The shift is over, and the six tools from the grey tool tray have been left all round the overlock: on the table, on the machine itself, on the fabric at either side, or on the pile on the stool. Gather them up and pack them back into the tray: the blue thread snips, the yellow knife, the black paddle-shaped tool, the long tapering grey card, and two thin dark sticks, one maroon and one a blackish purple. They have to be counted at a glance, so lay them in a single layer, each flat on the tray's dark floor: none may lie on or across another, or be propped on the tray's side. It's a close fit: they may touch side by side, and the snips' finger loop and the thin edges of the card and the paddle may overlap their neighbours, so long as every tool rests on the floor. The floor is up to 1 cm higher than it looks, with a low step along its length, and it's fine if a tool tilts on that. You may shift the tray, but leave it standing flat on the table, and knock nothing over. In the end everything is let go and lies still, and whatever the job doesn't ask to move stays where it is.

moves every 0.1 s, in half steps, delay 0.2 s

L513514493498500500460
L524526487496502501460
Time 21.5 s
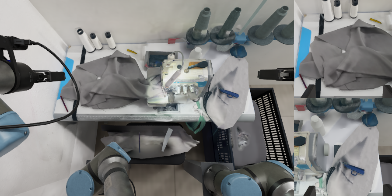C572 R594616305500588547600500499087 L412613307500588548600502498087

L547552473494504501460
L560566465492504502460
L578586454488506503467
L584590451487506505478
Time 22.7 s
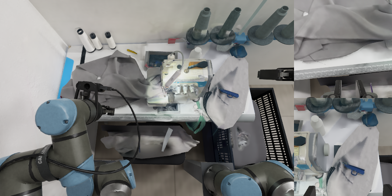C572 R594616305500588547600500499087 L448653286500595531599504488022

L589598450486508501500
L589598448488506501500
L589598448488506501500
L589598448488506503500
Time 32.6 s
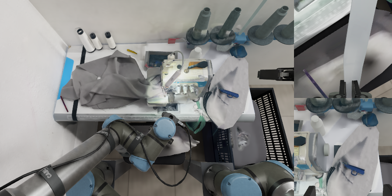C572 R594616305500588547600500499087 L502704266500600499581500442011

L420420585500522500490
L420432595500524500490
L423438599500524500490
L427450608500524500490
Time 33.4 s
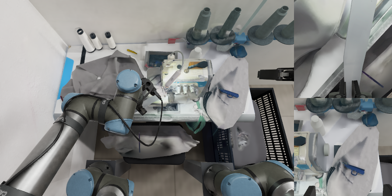C572 R594616305500588547600500499087 L475682301500600500561500421011

L472500635500522500490
L489512637500522500490
L497516638500524500490
L513524636500524500490
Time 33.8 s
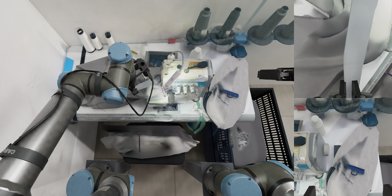C572 R594616305500588547600500499087 L470681322500600500551500414011

L523528634500524500490
L539534631500522500490
L546534629500524500490
L557536623500524500490
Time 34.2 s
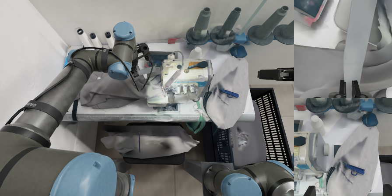C572 R594616305500588547600500499087 L473686350500600500536500407011

L563536619498524500490
L570536614498524500490
L572534613500524500490
L569532600500522500490
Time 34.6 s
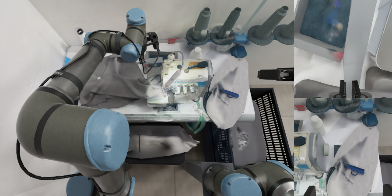C572 R594616305500588547600500499087 L482691370500600500523500403011

L562530587500518500490
L548522561498514500490
L536516545500510500490
L519508522
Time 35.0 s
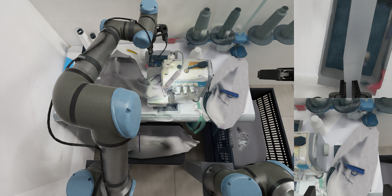C572 R594616305500588547600500499087 L495697389499600500510500400011

L508504509
hold
hold
hold
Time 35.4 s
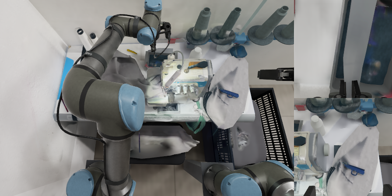C572 R594616305500588547600500499087 L497698392499600500507500400011

hold
L515510501
L527518502
L528530504
L515536505500502502490
L495540503
L482544500
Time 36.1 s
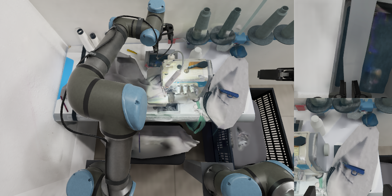C572 R594616305500588547600500499087 L501702392499600500507500400011

L479540498
L485538499
L494532499
L496528501
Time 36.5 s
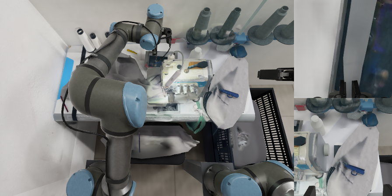C572 R594616305500588547600500499087 L499709392499600500506500400011

L498520500
L498516500
L498510500
L498506500
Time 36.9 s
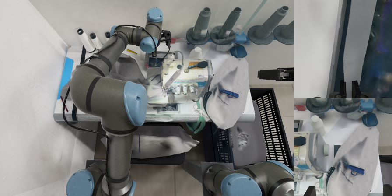C572 R594616305500588547600500499087 L498712392499600500506500400011

L498502500500500500514
L498502498500500500505
L498500498502500500505
hold
